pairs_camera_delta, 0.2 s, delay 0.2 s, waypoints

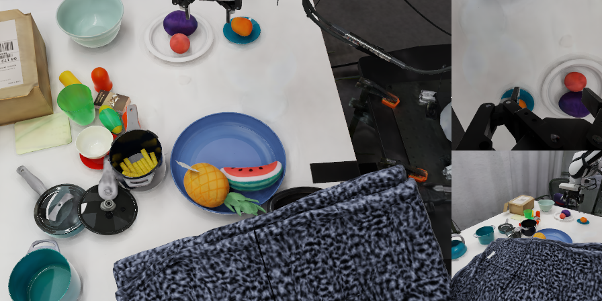R -40 -297 1090, 1 50 86, -99 -10 6, 88. Camera 943, -1 -50 -86

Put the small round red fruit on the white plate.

position x=-2 y=+0 z=+3 rotation rx=-0.4 ry=+0.2 rz=+0.0 grip=+1
